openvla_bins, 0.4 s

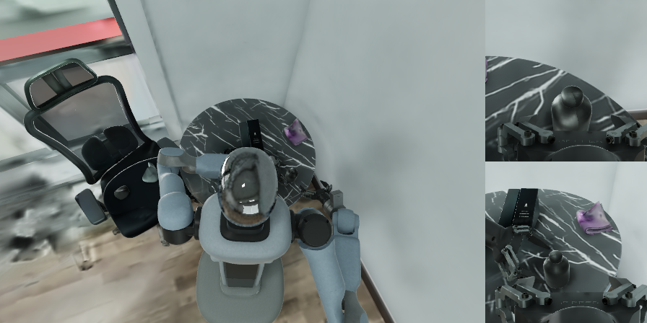R 329 106 1227, -23 -42 88, 96 -22 15, 103. L 252 67 1350, 74 14 66, 25 86 -45, 103. Camera 1282, 1 -47 -88

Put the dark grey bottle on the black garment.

128 128 128 128 128 128 255 138 129 138 128 128 128 255
